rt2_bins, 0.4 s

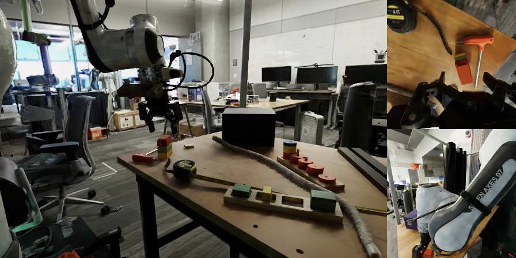R 470 331 83, 16 4 -99, -36 93 -2, 80. Camera 61 -304 257, 63 75 -21, 76 -65 -3

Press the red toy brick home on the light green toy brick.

0 129 128 105 119 145 166 45
